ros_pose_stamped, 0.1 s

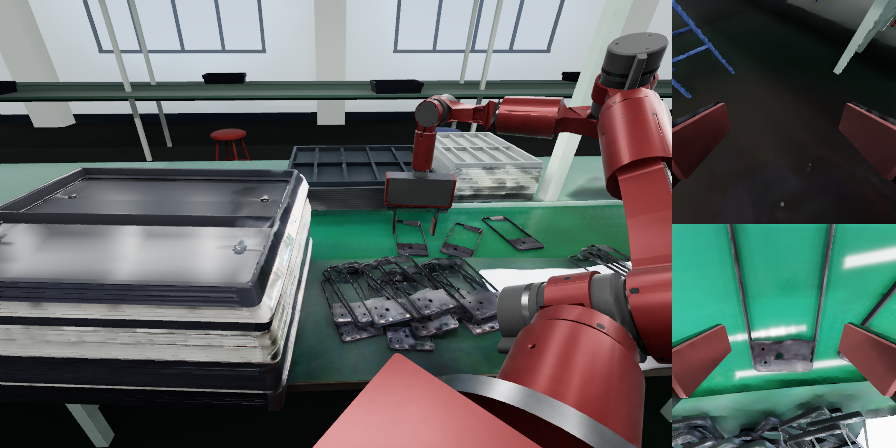R 395 -705 31, -1 0 -100, -81 -59 1, 92. L 575 406 -357, 75 -2 -66, -2 -100 1, 91. Base. Head -48 30. Camera 67 -39 457, 58 -64 -50, -74 -67 0
right_pose: {position: {x: 0.3954, y: -0.7049, z: 0.0311}, orientation: {x: 0.892, y: -0.452, z: -0.004, w: 0.002}}
right_gripper: {position: 0.0918}
left_pose: {position: {x: 0.5747, y: 0.4061, z: -0.3570}, orientation: {x: 0.910, y: -0.007, z: 0.413, w: 0.006}}
left_gripper: {position: 0.0915}
base: {forward: 0.0000, left: 0.0000, turn_left: 0.000}
head: {pan: -0.837, tilt: 0.523}

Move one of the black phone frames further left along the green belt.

right_pose: {position: {x: 0.3969, y: -0.7063, z: 0.0287}, orientation: {x: 0.891, y: -0.453, z: -0.004, w: 0.002}}
right_gripper: {position: 0.0917}
left_pose: {position: {x: 0.5748, y: 0.4061, z: -0.3571}, orientation: {x: 0.911, y: -0.007, z: 0.413, w: 0.005}}
left_gripper: {position: 0.0914}
